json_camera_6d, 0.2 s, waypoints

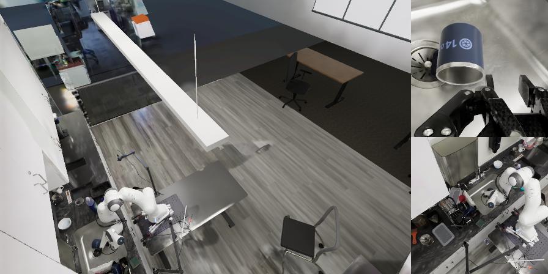R -992 1004 2143, -70 24 67, 11 -90 43, 36. Camera 2381, 0 -69 -72
{"arm": {"position": [-0.992, 1.004, 2.143], "rotation": [-0.705, -0.377, -0.601, 0.110, -0.895, 0.431], "gripper": 0.036}}

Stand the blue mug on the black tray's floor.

{"arm": {"position": [-0.999, 1.027, 2.152], "rotation": [-0.706, -0.340, -0.622, 0.086, -0.912, 0.401], "gripper": 0.036}}
